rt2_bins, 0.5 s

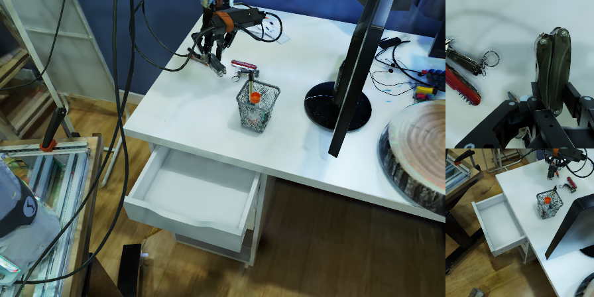R 408 533 97, -8 -3 -100, -91 -41 8, 32. Camera 362 -338 748, 5 63 -78, 100 -9 0

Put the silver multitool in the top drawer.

0 107 72 136 129 127 94 254
